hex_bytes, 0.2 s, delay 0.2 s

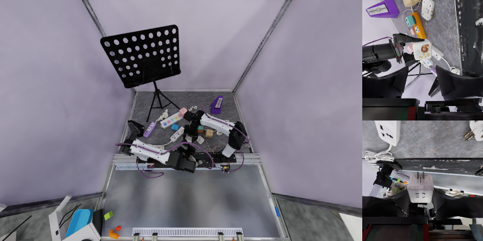R 43 789 258, -30 90 -32, 94 22 -25, 57. L 11 739 207, 35 68 65, -40 73 -55, 77. Camera 941, -1 88 48, 100 1 0

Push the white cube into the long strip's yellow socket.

8077F98048057FF80D8128008008008017F8805205
